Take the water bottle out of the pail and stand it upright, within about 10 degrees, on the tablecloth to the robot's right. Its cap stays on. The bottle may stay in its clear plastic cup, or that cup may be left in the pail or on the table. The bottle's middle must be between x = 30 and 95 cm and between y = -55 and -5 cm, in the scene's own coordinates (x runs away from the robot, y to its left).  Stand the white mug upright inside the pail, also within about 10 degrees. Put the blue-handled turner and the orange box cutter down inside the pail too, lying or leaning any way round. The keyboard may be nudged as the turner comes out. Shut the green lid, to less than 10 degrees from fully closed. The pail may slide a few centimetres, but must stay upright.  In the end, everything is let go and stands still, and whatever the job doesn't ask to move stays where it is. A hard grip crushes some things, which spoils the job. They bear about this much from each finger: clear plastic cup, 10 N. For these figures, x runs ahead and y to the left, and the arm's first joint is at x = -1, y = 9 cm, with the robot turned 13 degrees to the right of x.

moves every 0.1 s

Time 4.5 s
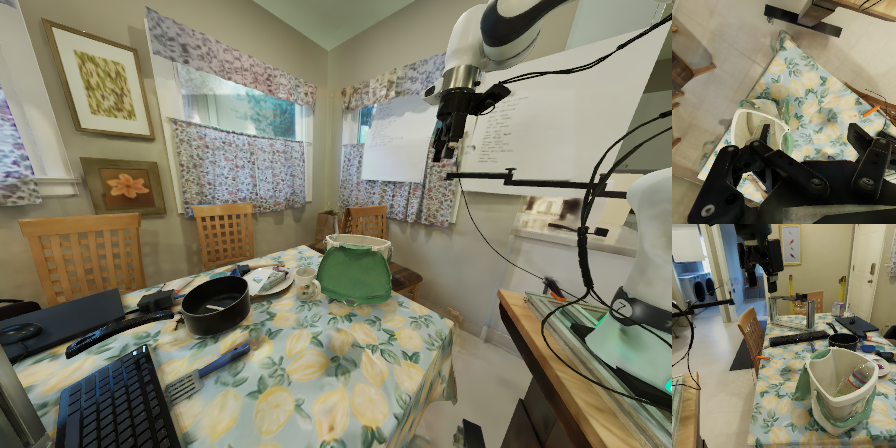C515 R578496399492600497482496402088e676427326

R496505503502495499484
R491510506503490499484
R482519511506480498486
R476527517509472496500
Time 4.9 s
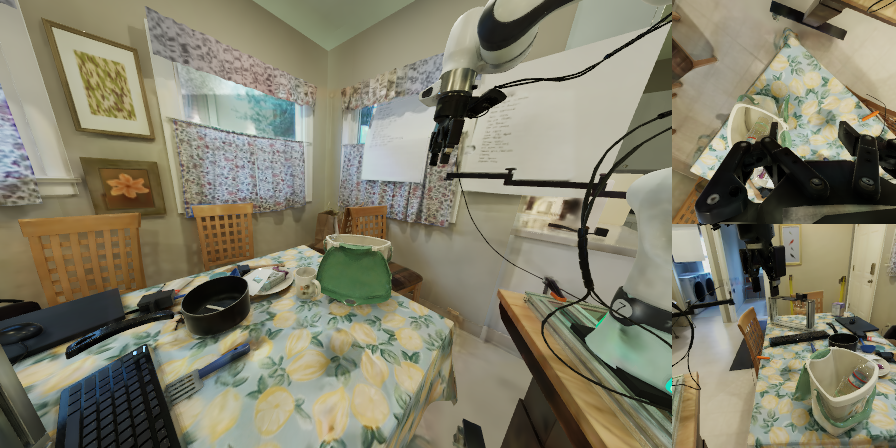C515 R575499400492600499493499400072e674426327

R472533520511467495500
R470535522512465494500
R470535523512464494500
R470534524512464495500
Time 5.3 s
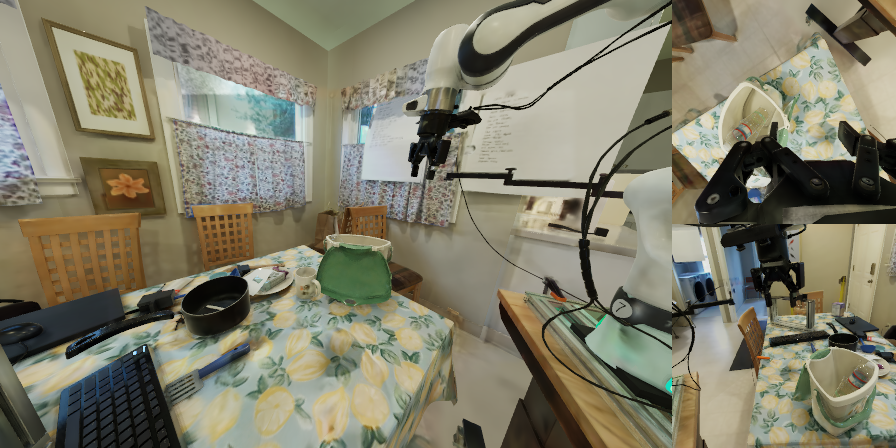C515 R567509405496600509527509404072e667425331

R471533524511464495500
R471533524511463495500
R471532524512463495500
R470532523512463495500
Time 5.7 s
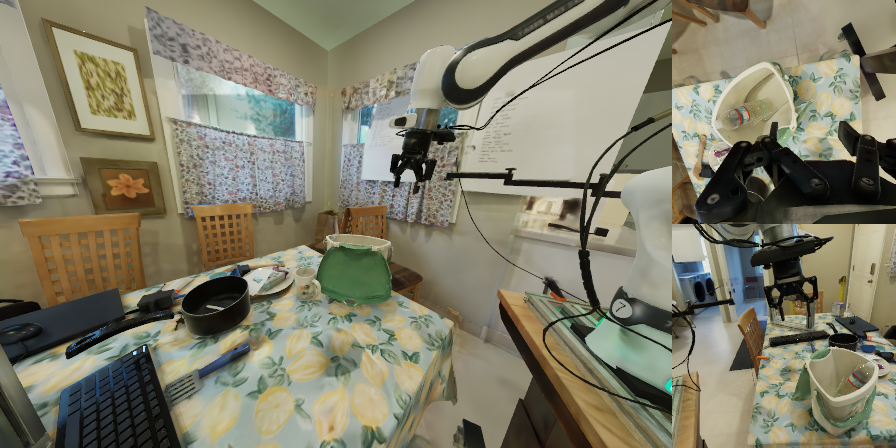C515 R559518410495598517556517419072e659425334

R470532522512464495500
R470532522512464495500
R470532523512464495500
R470533523512464495500
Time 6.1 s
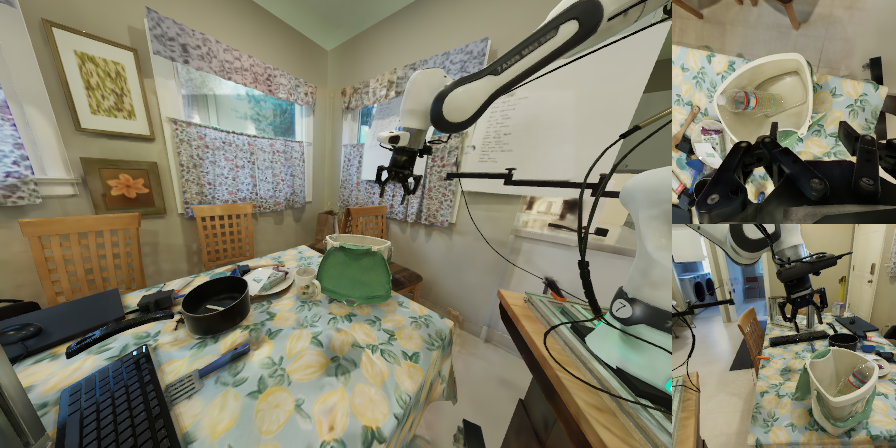C515 R549528417490596526583522450072e650426338

R469533523512463495500
R469533522512463495500
R469533522512464495500
R469532522512464495500
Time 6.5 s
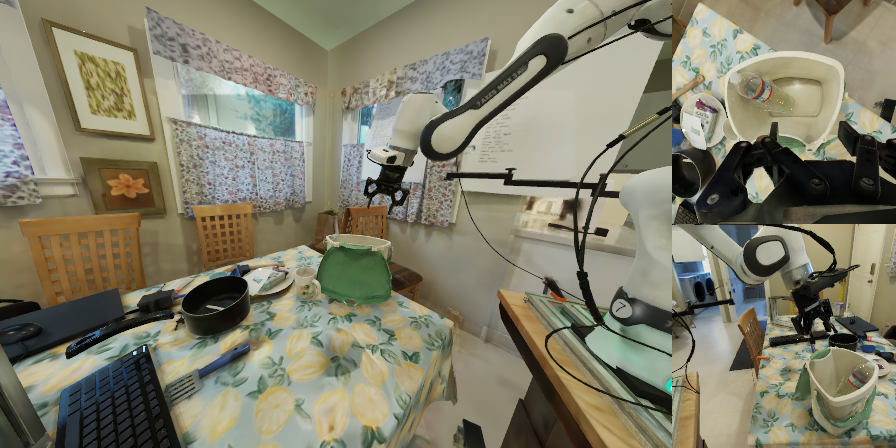C515 R540538422483593532596523485072e640428342

R469532523512464495500
R468532524513464495500
R468533526513464495500
R468534527513464495500
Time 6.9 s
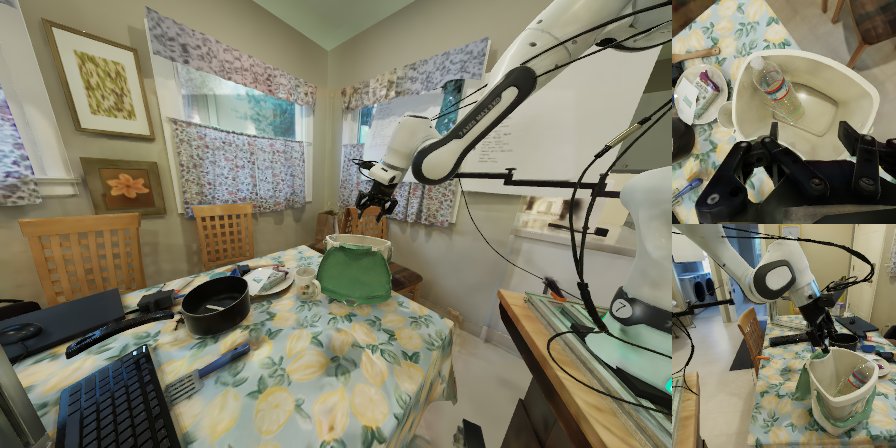C515 R532548427474590535595518524072e630432346

R468536526512465495500
R468538525512465495500
R470536523510468496500
R473534521509471497500
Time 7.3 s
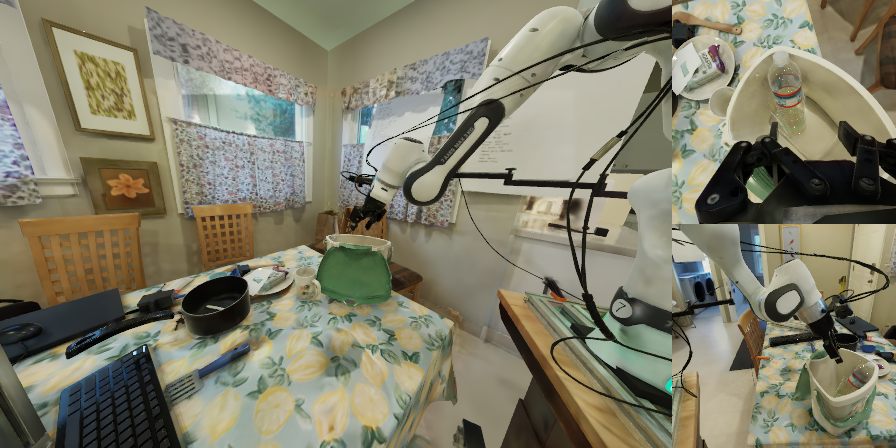C515 R525559432467588535582508557072e622438353

R478526517507478499500
R481519515505483499500
R485510510503489500500e496513522
R488503507502494500500e499508515
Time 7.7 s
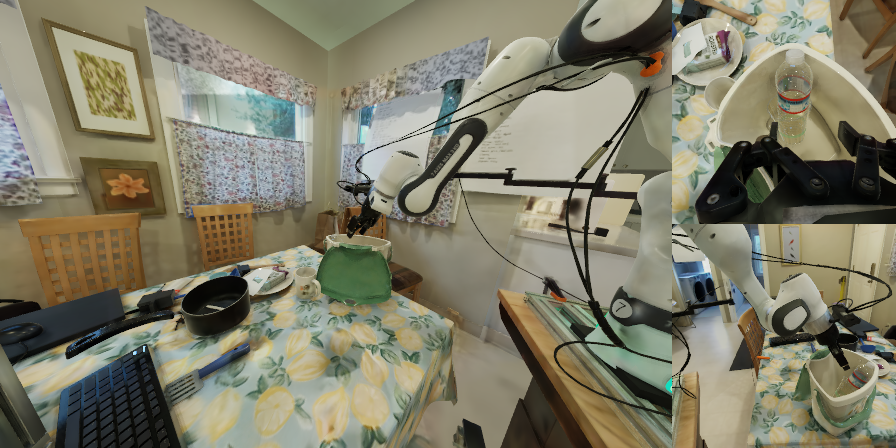C515 R522565435463587533572504569072e618443360

R490499506501497501500
R493498505
R493499503
R494499503
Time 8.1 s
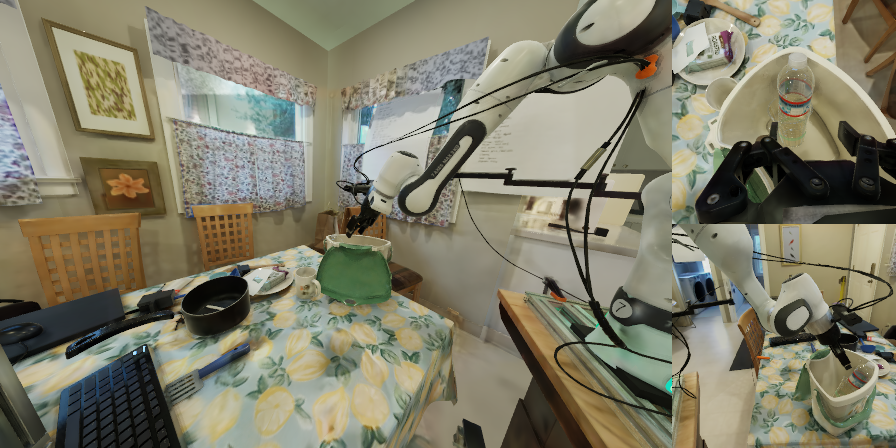C515 R521565435462586533570504571072e619443362

R495500502
R496501502
R498501502
hold
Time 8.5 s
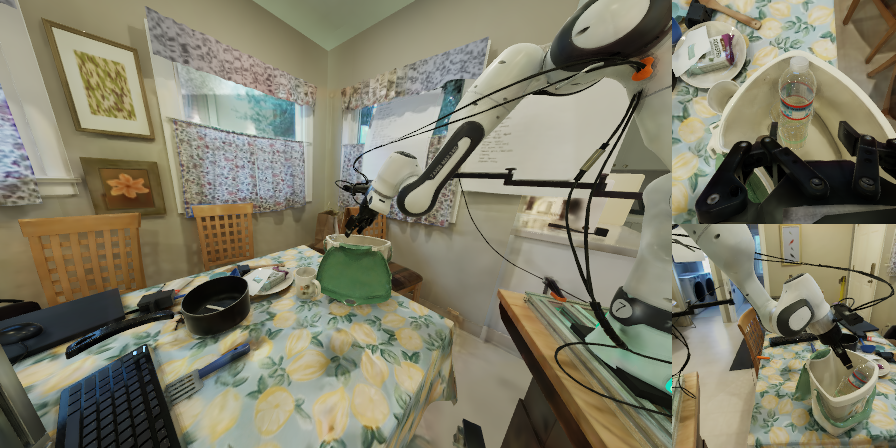C515 R520565436461586533570504571072e619444363

hold
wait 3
R495512504
R489525509500499500500
R483537514
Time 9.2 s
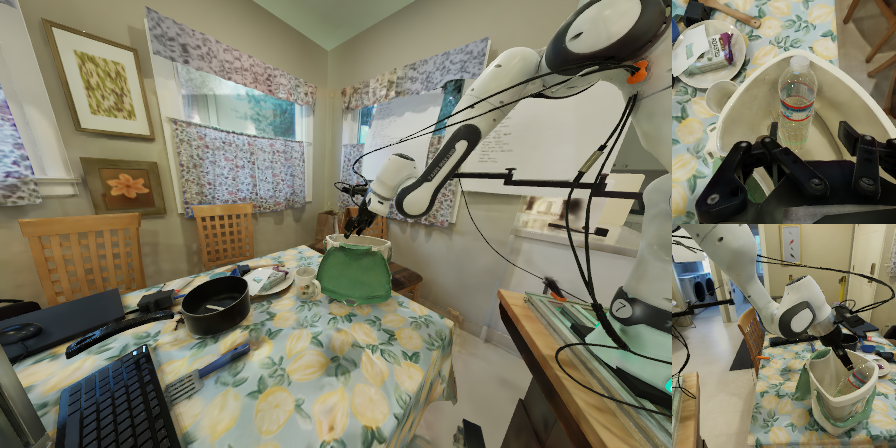C515 R519567437462586533570504571072e618445363

R478545518
R475548521501498500500
R474547523
R475542523
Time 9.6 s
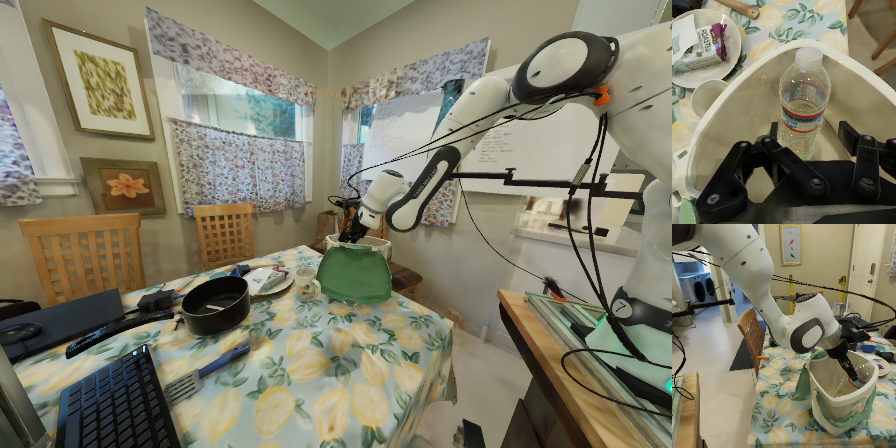C515 R514581440462587531570505571072e610456370

R477537522503499501500e481541522
R481528519503499501500e486534518
R485521516
R489512513
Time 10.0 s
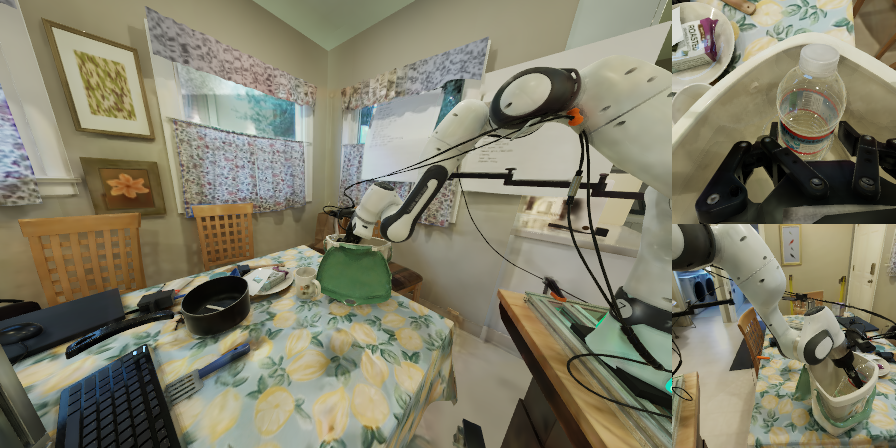C515 R510591445462587532570504572072e606465375

R490505507
R492501503
R495499501
R496499500
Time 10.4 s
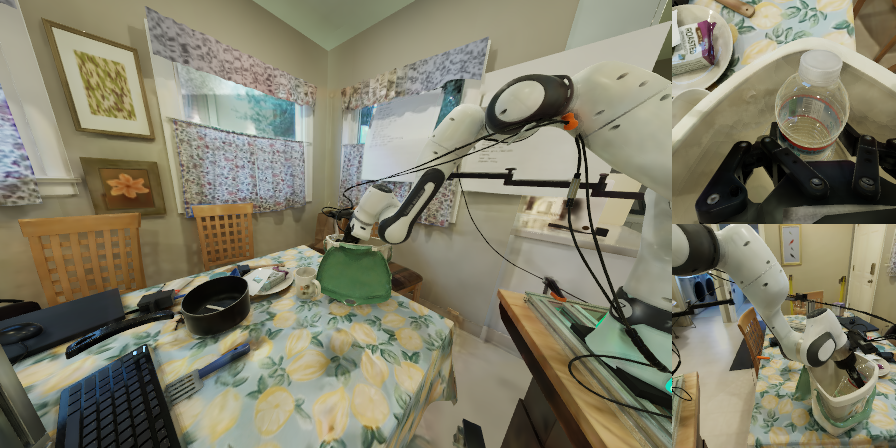C515 R508591446462587533570504571072e605467376

R497499500
R497499500
R498500499
hold
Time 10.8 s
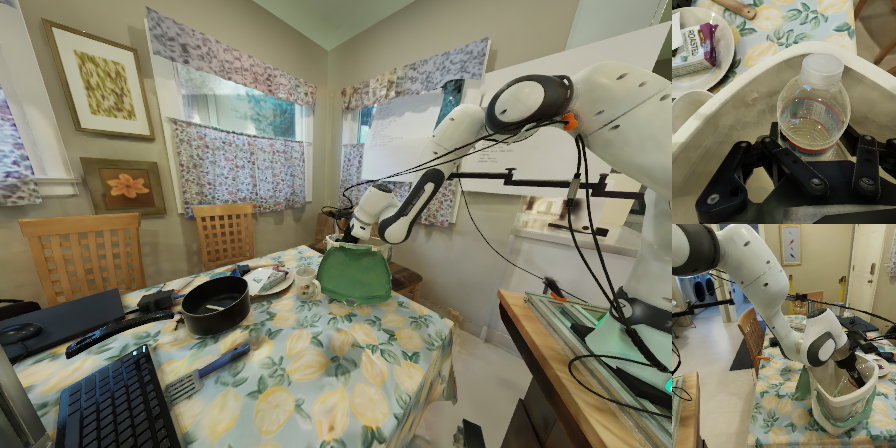C515 R508591446461586533570504572072e605467376

hold
hold
hold
R501500502
R501500502
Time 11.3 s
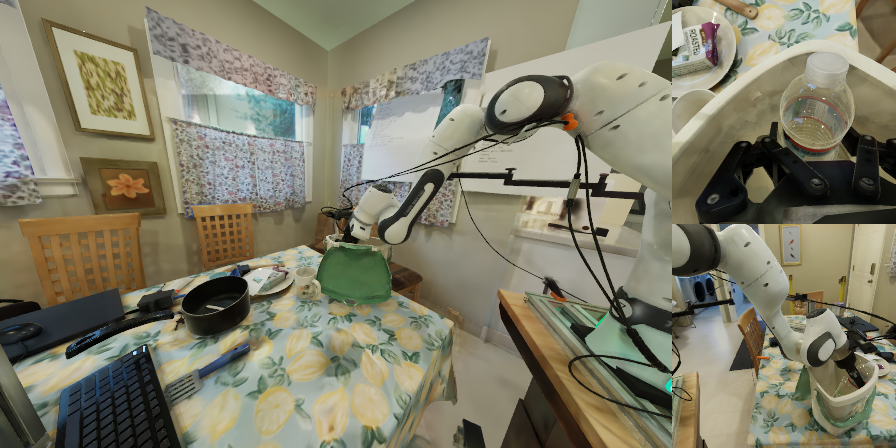C515 R507591446461586532569504572072e605467376

hold
hold
hold
hold
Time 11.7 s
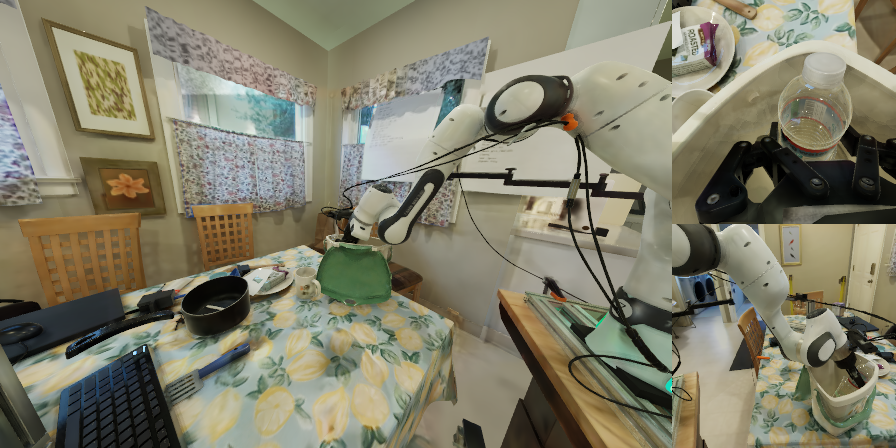C515 R508591446461586533569504572072e605467376

hold
R500499500500500500460
R500499500500500500460
R500499500500500500460
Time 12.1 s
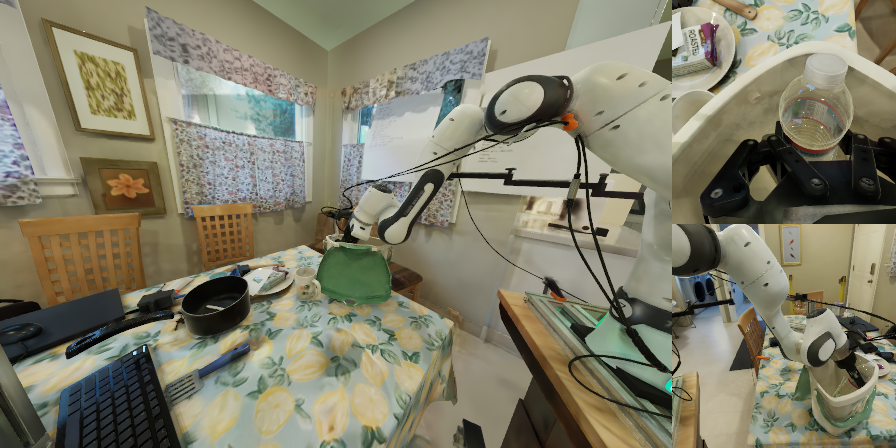C515 R507591446461586533569504572062e605467376

R501500500500500500460
R501500500500500500460
R501499500500500500460
R502494499
R503488498
R505476494
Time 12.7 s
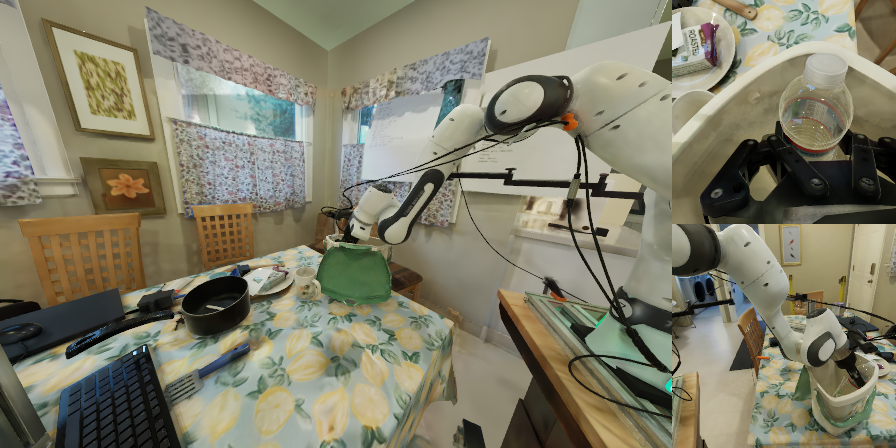C515 R507591446461586533569504572062e605467376

R507463491
R510447485
R514437480499502499490
R518427478499507499490
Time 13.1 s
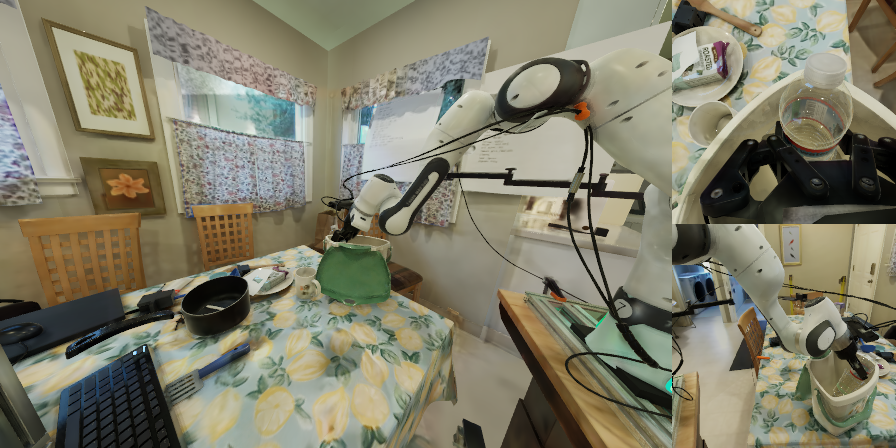C515 R506579446459584535570504572062e608460372

R522420478499513498490
R525423484500520499490
R527429489502526500490
R527440493505528502490
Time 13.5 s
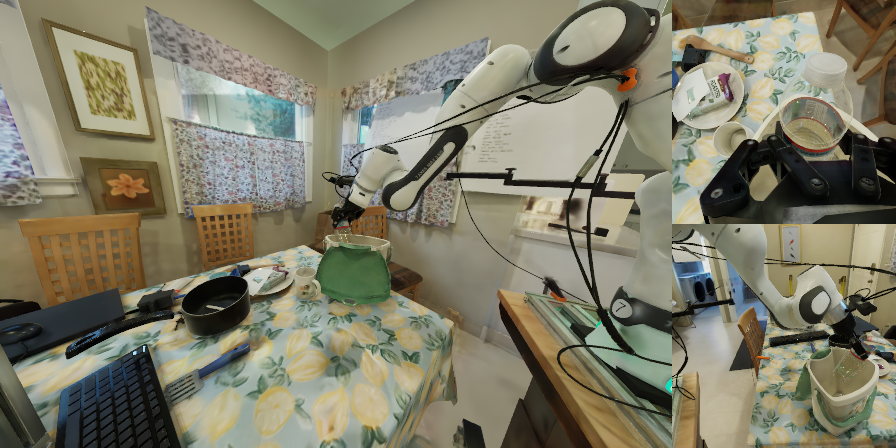C515 R508559445463583542580505560062e612449363

R527450497507529503490
R525459499510526505490
R523464501512523506490
R520469500514519507490e508486473
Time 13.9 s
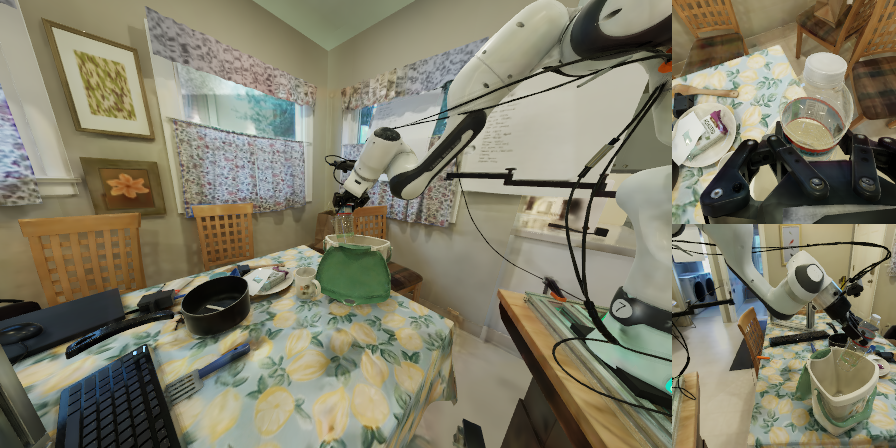C515 R511542446472573562593505537062e612443349

R518471500516516508490e508488476
R516473500518513508490
R514473500520510508490
R512475499519508507490
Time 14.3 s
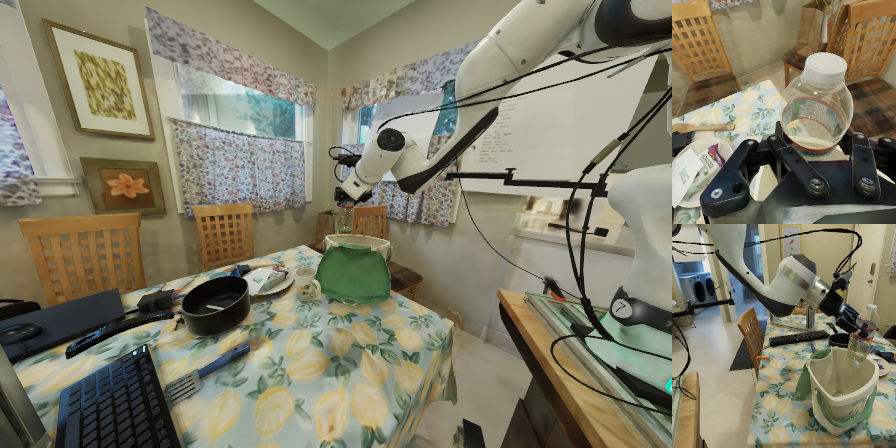C515 R513534448474557578596507527062e612441342

R511477497519507507490
R511483497515506506490
R512487498512505505490
R512493499507504502490
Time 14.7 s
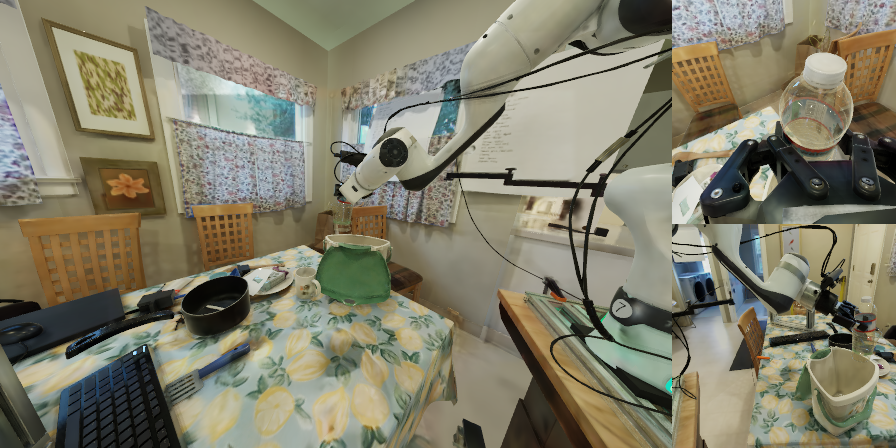C515 R512528447474542587596510525062e611441338

R513497500503503501490
R513500500
R513502500
R512502499
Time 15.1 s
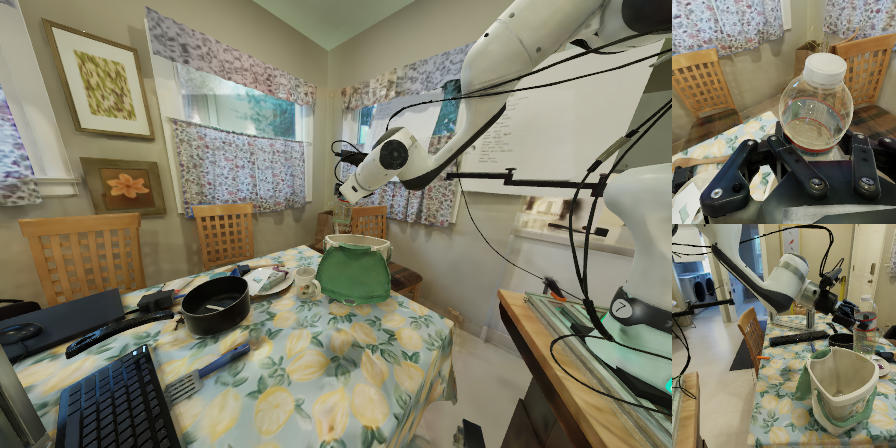C515 R513527448474540588597510524062e611441337

R512502498
R510502497
R507500497
R504498497
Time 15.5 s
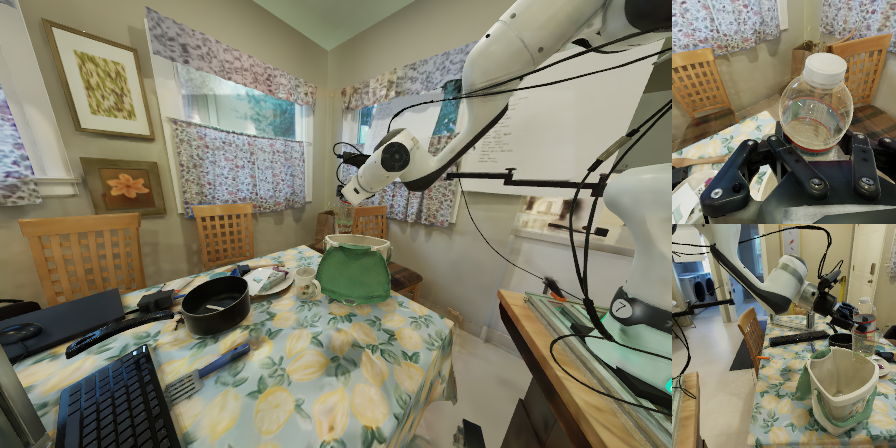C515 R515528448476540588597509523062e612440337

R502498498
R501499499
R500500499
hold
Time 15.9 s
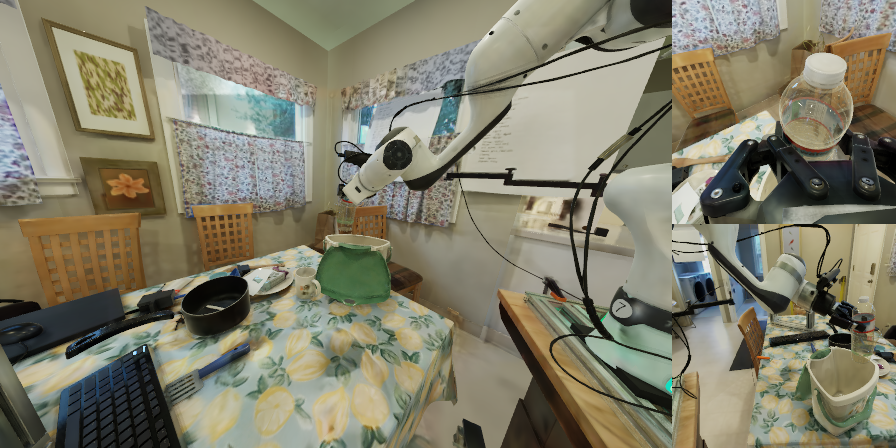C515 R516527447476540588597510522062e613439337

hold
hold
hold
hold
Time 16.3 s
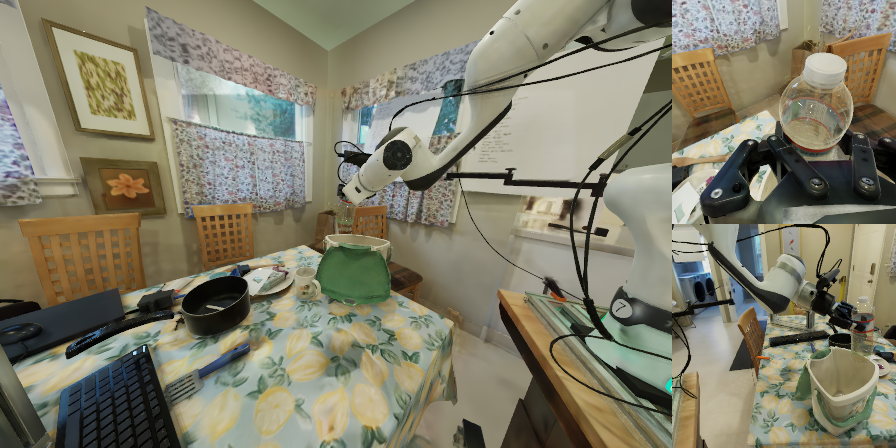C515 R515527447475540588597510522062e613439337

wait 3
R510500494
R521500487500501499490
R542499473500503500490
R559498459500505501490
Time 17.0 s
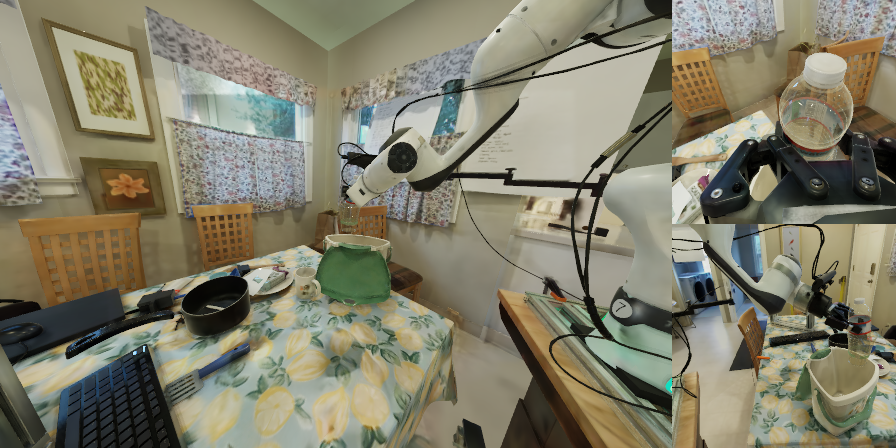C515 R521528445478538590598507521062e618437337

R571497448499505502490
R579497442498505502490
R582498441496504502490
R584498441496504503490
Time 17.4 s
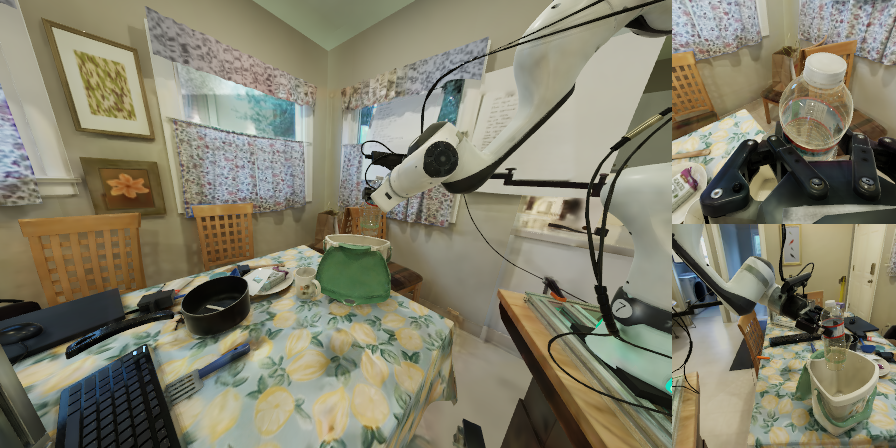C515 R541527431484537592599506515062e637429338

R583498442496504503490
R582498442496504503490
R581503442497504503490
R580508443496504503490
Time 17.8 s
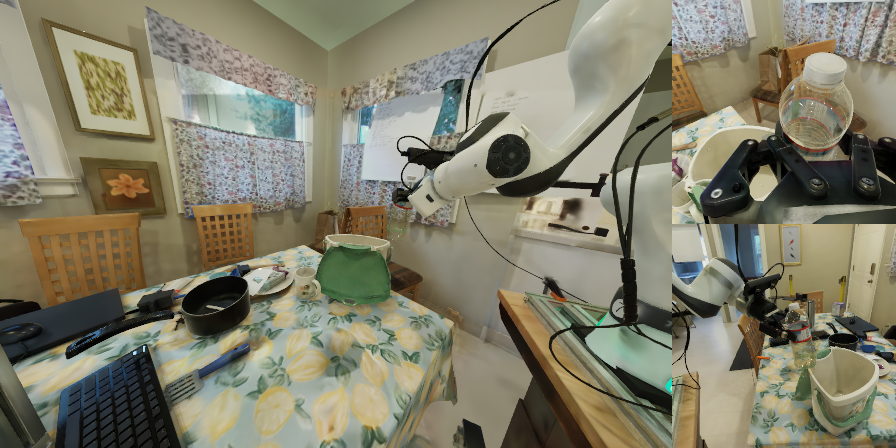C515 R563526416487536593599507511062e661426343

R572530451496505502490
R564550459495506502490e522503499
R544571473496506501490
R527583485497506500490
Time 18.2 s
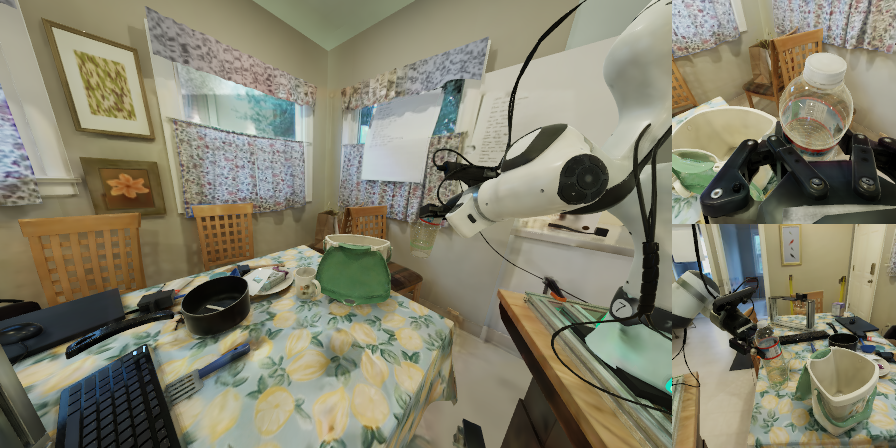C515 R579535405488538592599510508062e673428344

R512591495498505500490
R500597500499504499490
R494601504501503498490
R491602509502503498490
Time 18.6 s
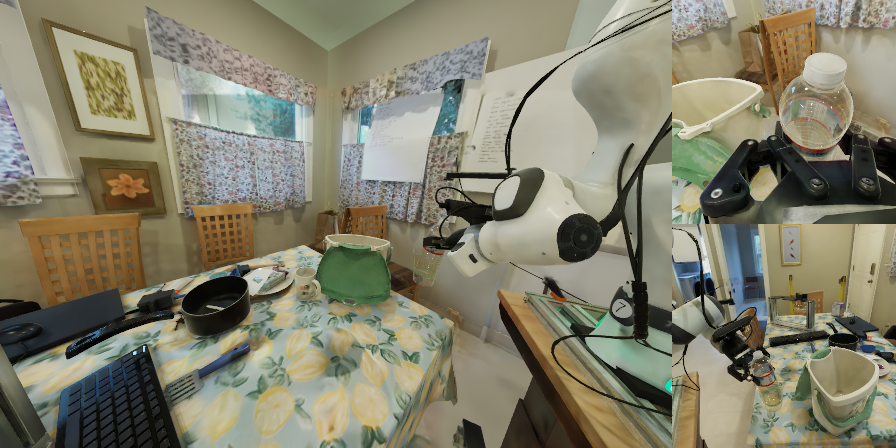C515 R583561401491541591599512504062e642428336

R490591510503502498490
R492582510503502498490
R493565508
R494551507e437546483
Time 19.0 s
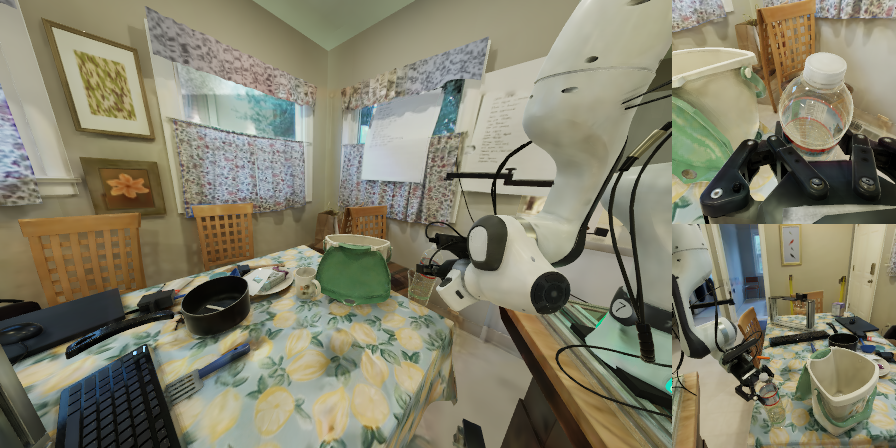C515 R582581402492538592599509504062e612440325

R496537506
R498528506
R500519506498503501490
R501514506498503501490
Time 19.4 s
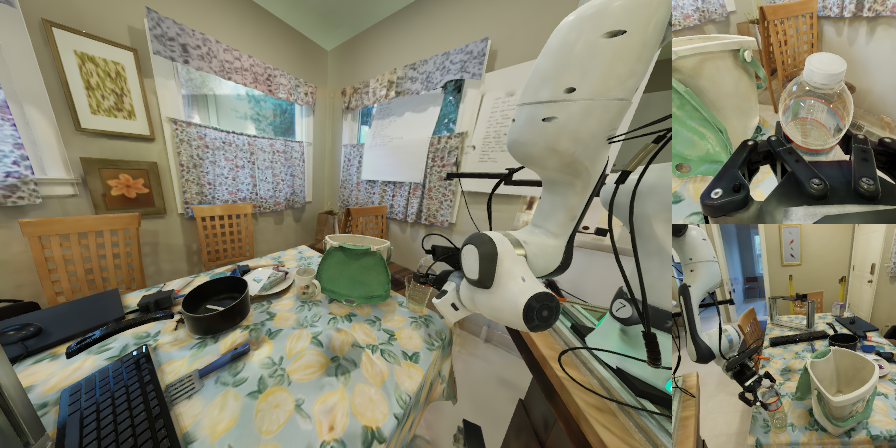C515 R581587403492537593599509505062e604446323

R502511505498503501490
R502509504498502501490
R502509504498502500490
R502509504498502500490
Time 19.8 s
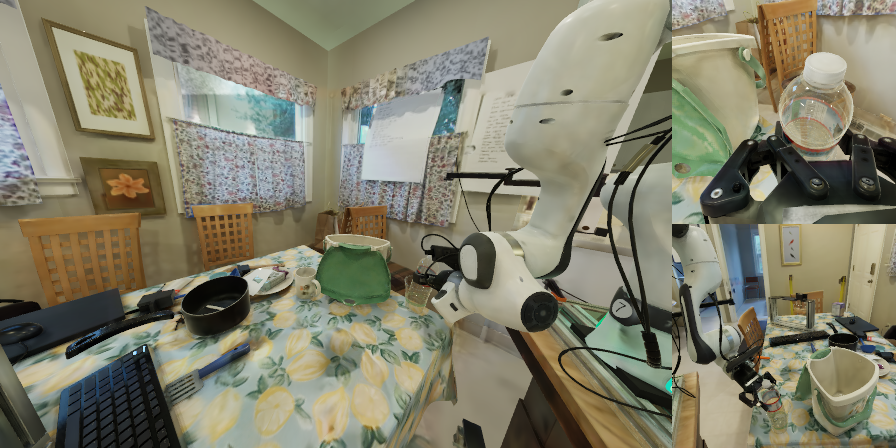C515 R581588403492538592599509504062e603447323

R502508504
R501506504
R501503503
R500501501
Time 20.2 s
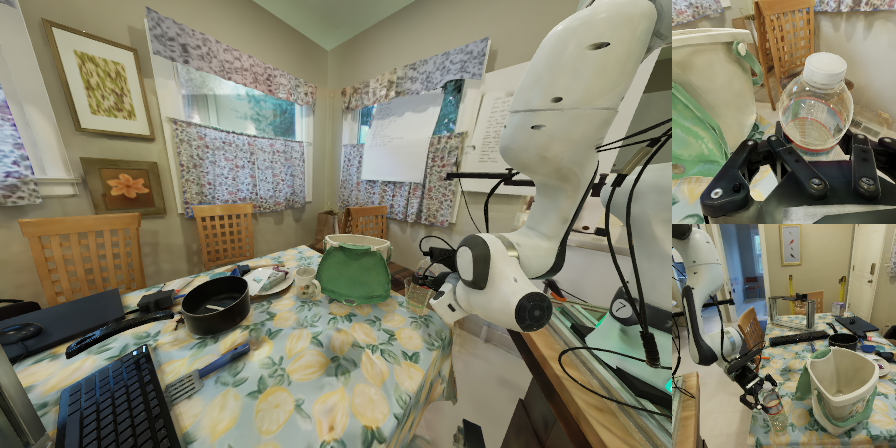C515 R581590404494539592600509503062e602448323

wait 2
R500498500
R500498500
R500498499
R500498499
R499498499
R499498499
R499498499
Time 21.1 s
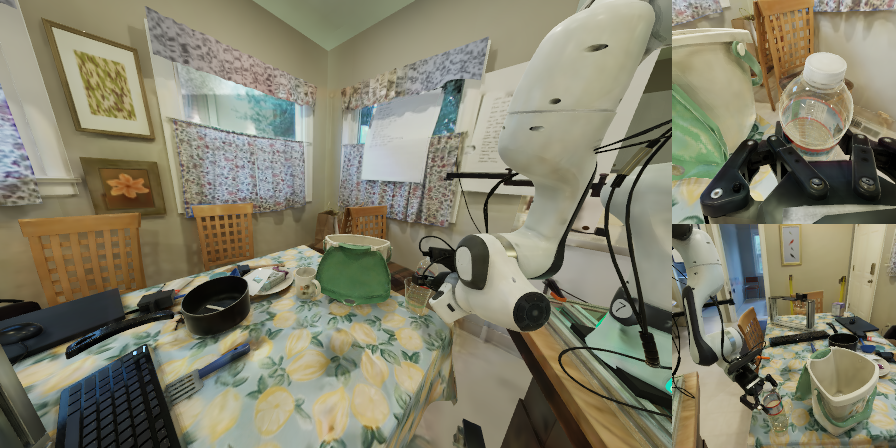C515 R581590404494539592600509503062e601449323

R500498498500500500526
R500499499500500500526
R501499499500500500526
R501499499500500500520
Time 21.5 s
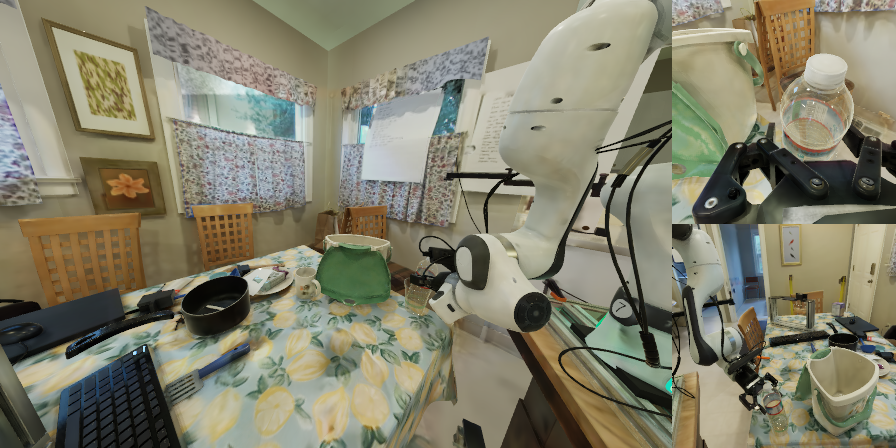C515 R581590404493539592600509503083e601448323

R501499499500501500510
hold
R502496492
R502493485
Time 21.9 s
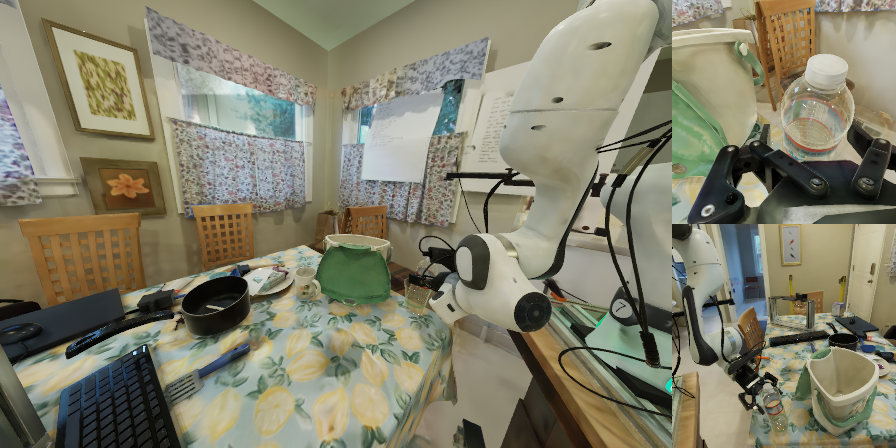C515 R581589403493539592599510503088e602448323

R504487470
R506481458
R506473451501503503500
R506465450502506507500
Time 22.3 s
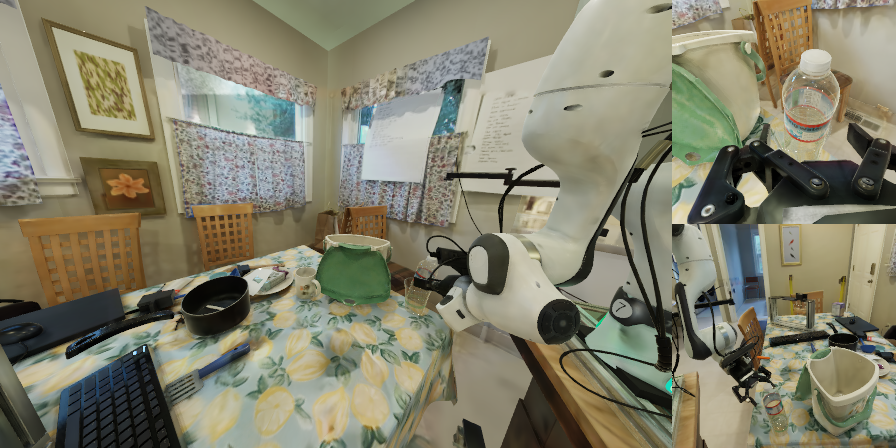C515 R581586392494539592599513501088e607444319

R504461465503514516500
R502460481503521523500
R501460495503526529500
R500462502503529533500
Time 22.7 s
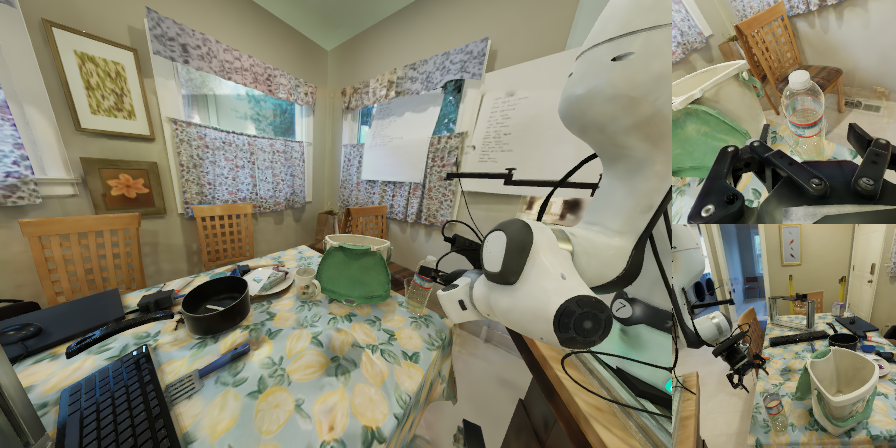C515 R580576385503538593592536483088e616438319

R498463503504530534500
R498465504504530534500
R497465505504531534500
R498466505504531534500
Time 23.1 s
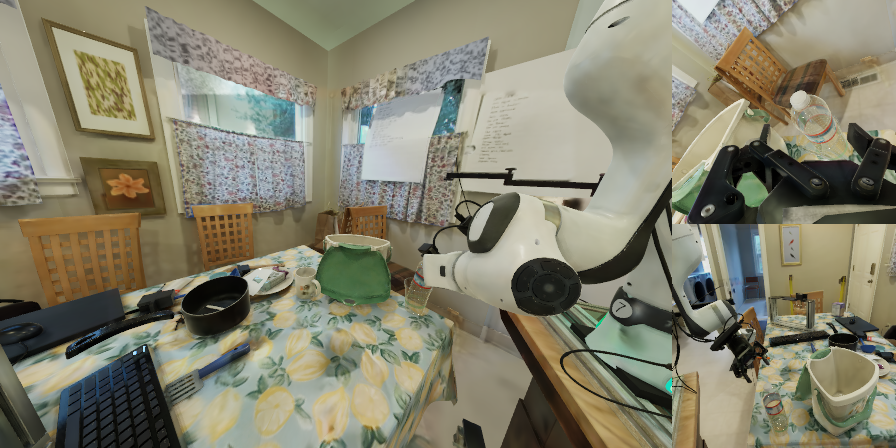C515 R579567386516539591565565461088e622434323

R498465505504531534500
R498465504504531534500
R498465503504531534500
R498465503504531534500
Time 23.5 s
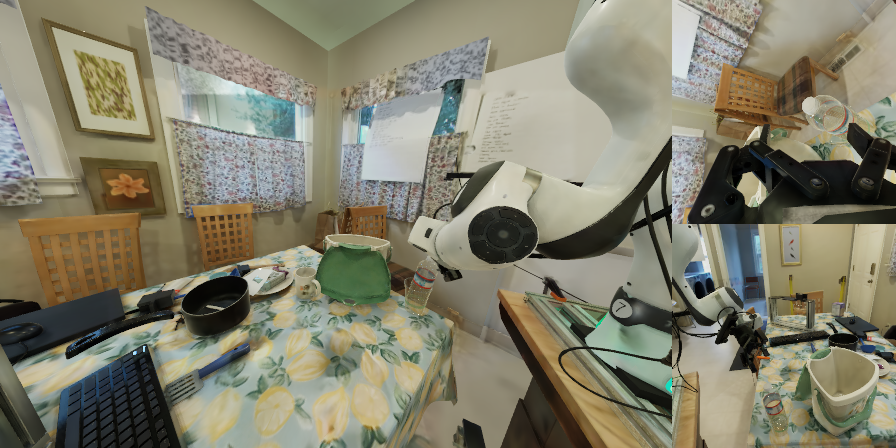C515 R577558386526545585525582449088e629430327

R498466502504531534500
R498466502503532534500
R496467502503532533500
R494469503503533532500
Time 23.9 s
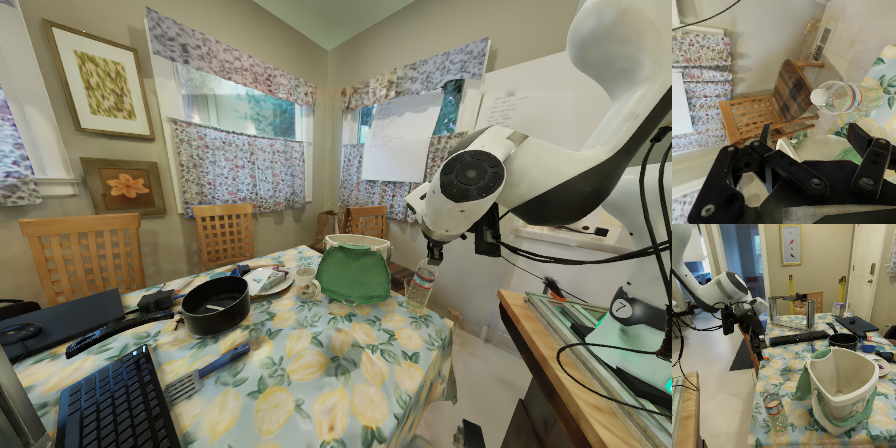C515 R574550387533555577479584450088e637428331

R488473505503534530500
R482477506503536529500
R473483508503538526500
R466488509503539524500
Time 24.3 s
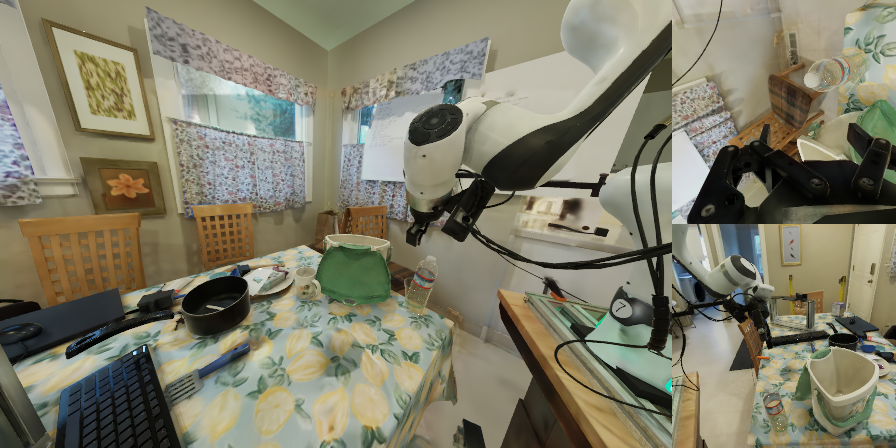C515 R568543388537567565438570464088e639427333

R458495511503540521500
R451502513503541519500
R446507514502542517500
R442510515502542517500
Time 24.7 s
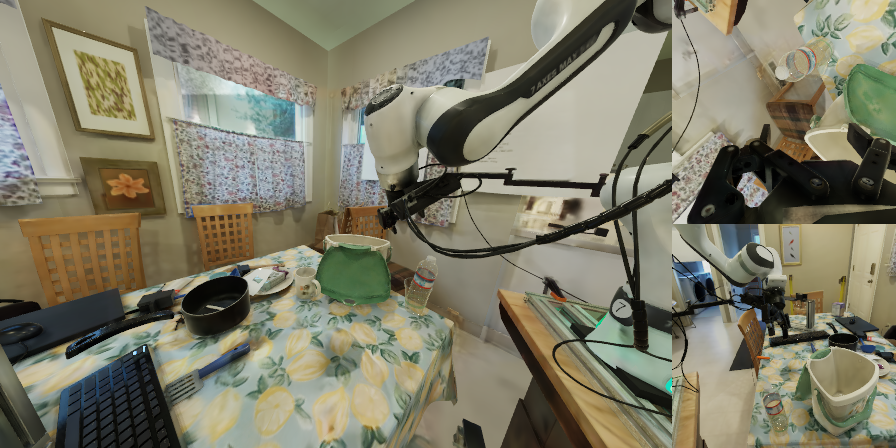C515 R556541391542577547414550494088e630430333

R439511515501541516500
R438512515501541517500
R438511515501541517500
R439511515500541517500
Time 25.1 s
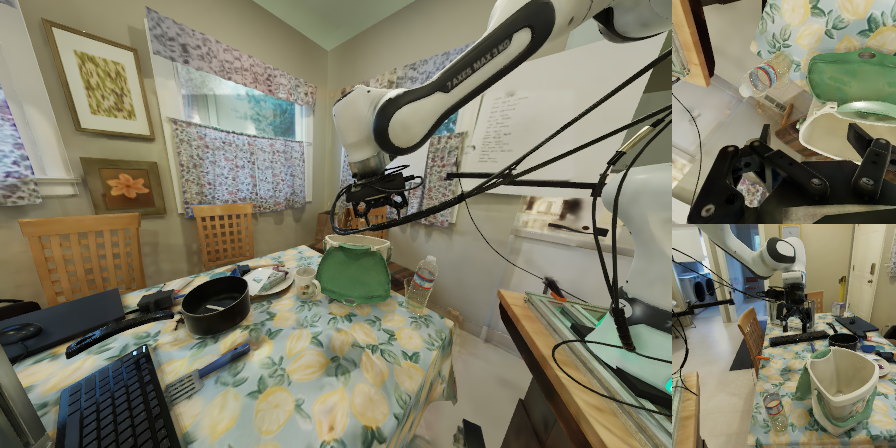C515 R542542395540586531409533526088e618436332

R439511514500540517500e452535514
R440512513499540517500
R440513512499540517500
R439514511498540518500
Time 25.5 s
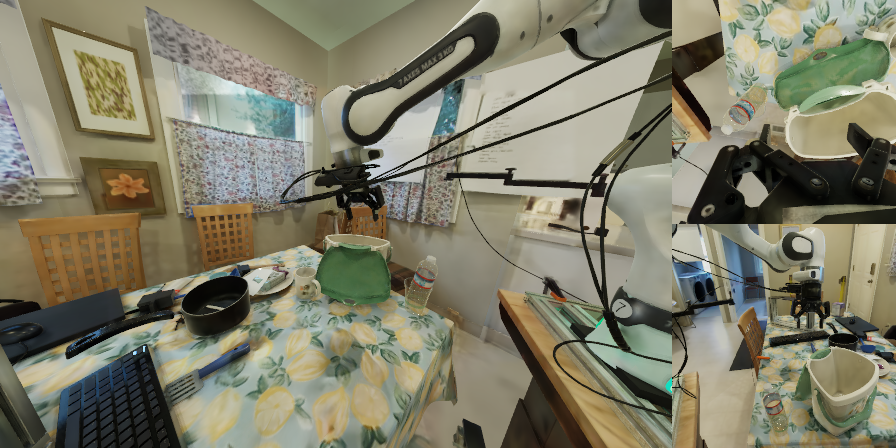C515 R524542400528595515425512565088e608443336

R437515510498540518500
R437516510498540519500
R437516510497540519500
R437516510497540519500
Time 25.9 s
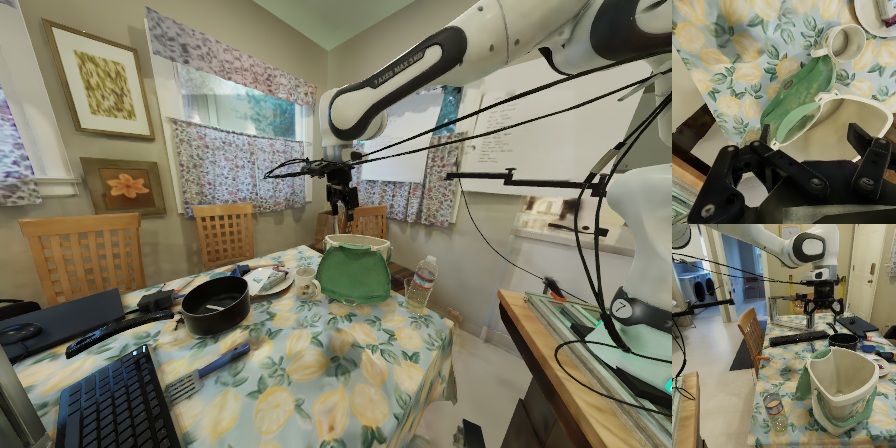C515 R507543404510599506455499589088e602448339

R437517511497540520500
R436518512497540520500
R434532512496536518500
R432544513495533515500
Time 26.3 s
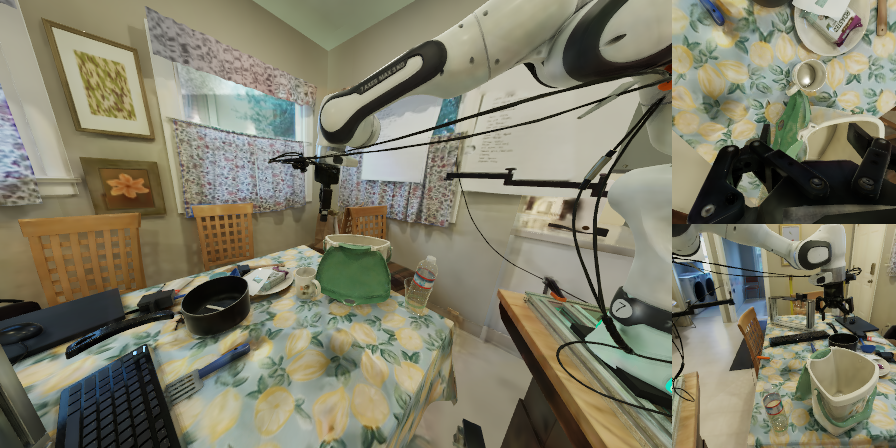C515 R490544408490599505493495600088e597454342

R442559511495521508500
R451568509495510502500
R462564507495503499500
R469554505495500498500
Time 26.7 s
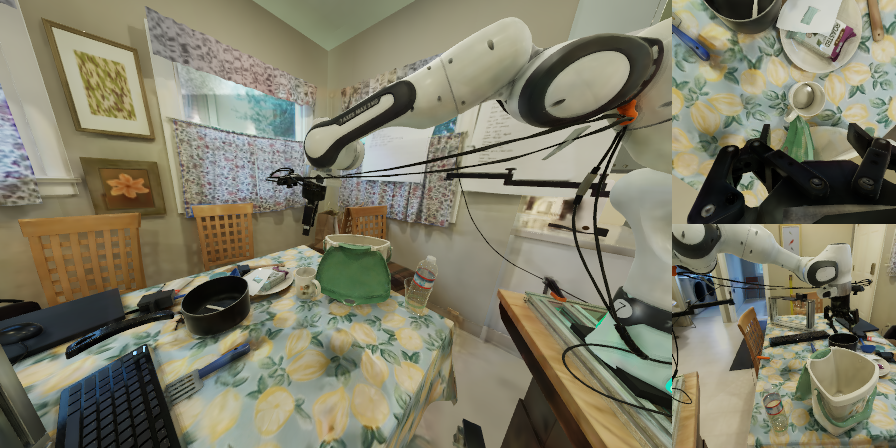C515 R479558411486599505504496600088e589467345

R478537502495500499500
R485523498495500499500
R491515494495501499500
R494511492494501499500
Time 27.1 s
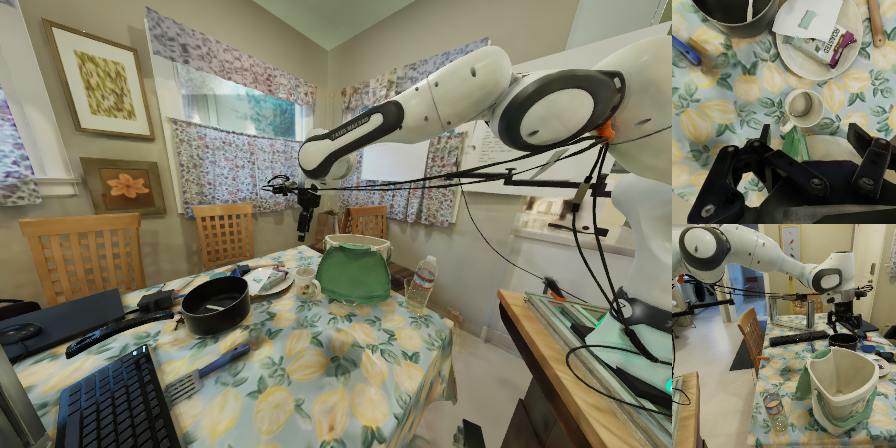C515 R475563413485599505503495600088e586474348

R496512491494501498500
R498514492494501498500
R497513495496501499500
R496509498
